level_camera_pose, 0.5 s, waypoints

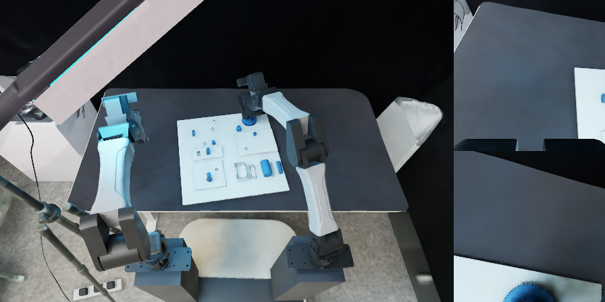R 93 880 750, -21 79 58, 94 0 33, 48. L -286 720 518, -16 70 69, 97 0 23, 0. Camera 917, 0 84 55, 100 0 0
R523720438479579558594500533048 L429680379484570569597500523000

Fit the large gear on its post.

R524721437480579557594501533046
